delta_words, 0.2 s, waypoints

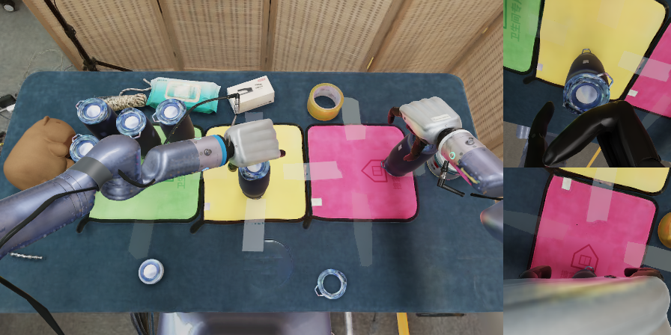R 337 660 318, -19 98 -6, -24 1 97, 85, tips -11 81 133, -19 151 142, -27 81 91, -40 84 74, -56 80 64. L 7 656 265, 5 99 -14, 94 0 33, 86, tips 21 76 136, 32 148 144, 34 79 85, 49 83 74, 61 81 59. Camera 865, 0 94 35, 100 0 0

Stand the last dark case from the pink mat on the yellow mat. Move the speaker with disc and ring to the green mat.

R right 31 down 2 away 4 cw 1 tipright 2 open 6t500500500i500499500 L right 0 tipaway 0 open 7t500500500i500500500
